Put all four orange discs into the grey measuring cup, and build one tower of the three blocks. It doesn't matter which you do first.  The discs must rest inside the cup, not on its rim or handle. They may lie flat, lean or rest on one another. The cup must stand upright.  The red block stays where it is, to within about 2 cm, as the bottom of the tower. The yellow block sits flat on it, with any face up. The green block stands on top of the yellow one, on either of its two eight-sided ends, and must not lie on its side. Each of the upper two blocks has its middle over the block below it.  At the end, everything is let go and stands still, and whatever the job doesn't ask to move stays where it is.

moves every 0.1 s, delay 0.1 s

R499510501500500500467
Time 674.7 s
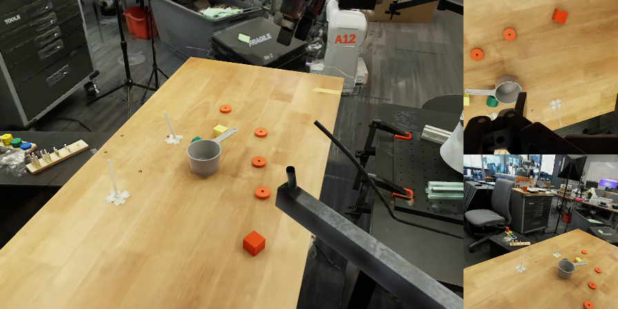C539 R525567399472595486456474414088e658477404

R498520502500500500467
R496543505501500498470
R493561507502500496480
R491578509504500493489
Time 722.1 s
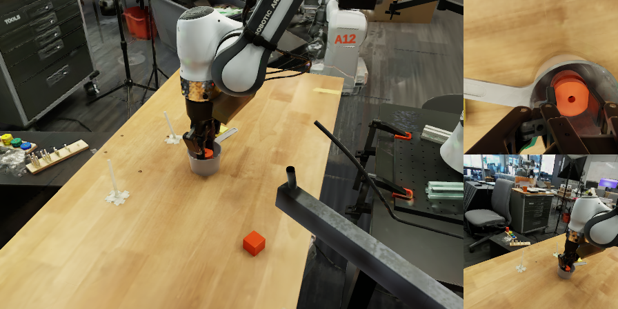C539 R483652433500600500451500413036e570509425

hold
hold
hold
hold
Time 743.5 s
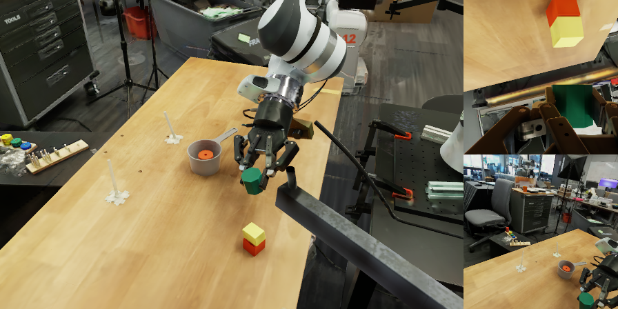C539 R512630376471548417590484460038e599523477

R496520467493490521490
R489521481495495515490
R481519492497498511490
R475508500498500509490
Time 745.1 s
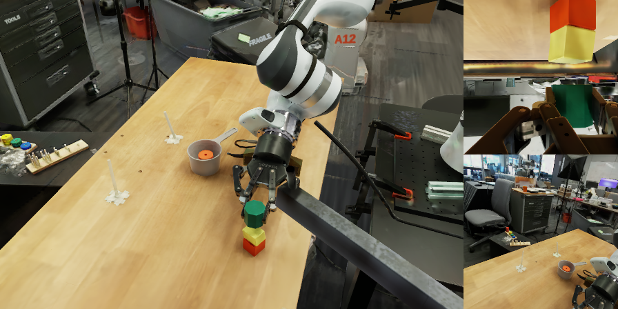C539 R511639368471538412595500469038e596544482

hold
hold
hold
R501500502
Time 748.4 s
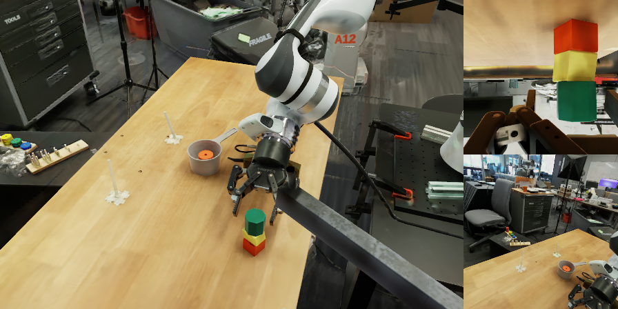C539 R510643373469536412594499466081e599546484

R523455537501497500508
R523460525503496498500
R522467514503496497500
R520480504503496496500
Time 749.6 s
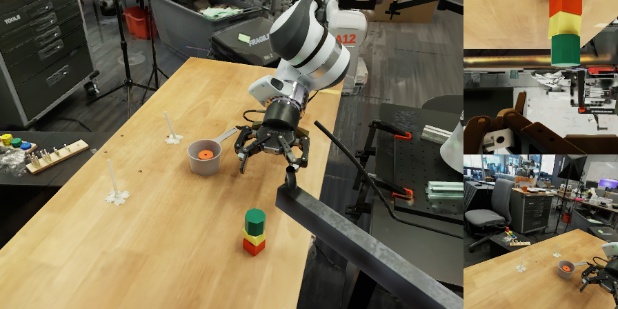C539 R515629384470537412595500468088e610531486

R502499501
hold
hold
R498500499
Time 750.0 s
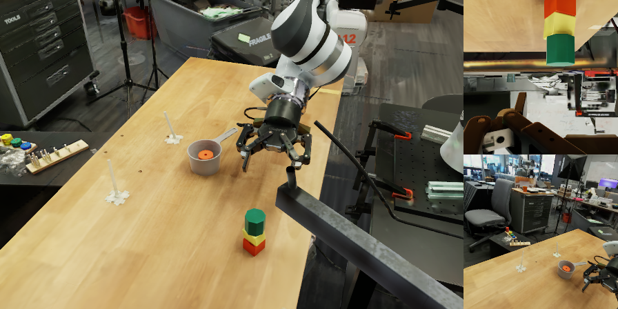C539 R516628384472538412595499469088e610528485

R498500499
R498500499
R498500499
R498500499
R498500499
R498500499
R498500499
R498500499
R498500499
R498500500
R498501501
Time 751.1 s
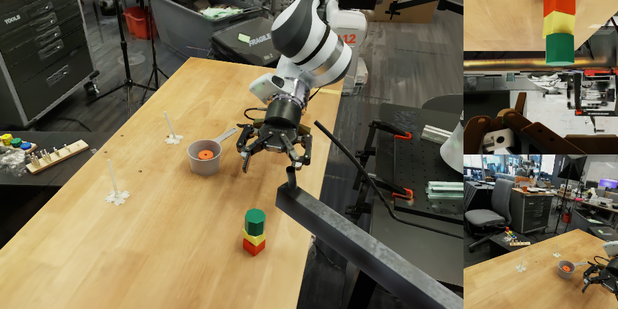C539 R517628383472538412595499469088e610529485

R498501502
R498501502
R498501502
R499501502
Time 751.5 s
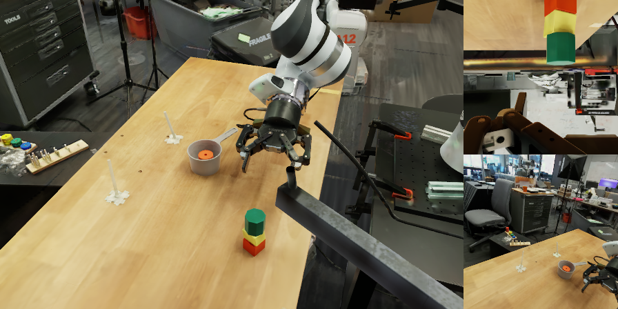C539 R516628384471537412595499469088e610529485

hold
hold
hold
hold
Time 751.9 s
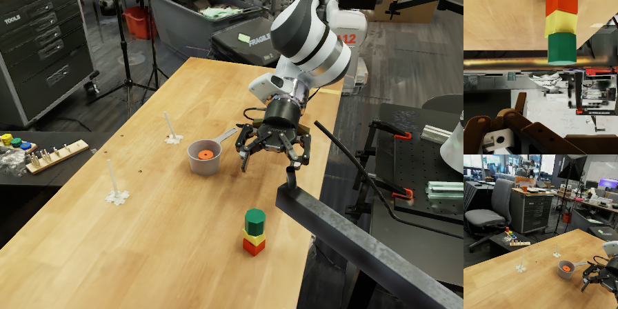C539 R516628384471537412595499469088e610529485

done
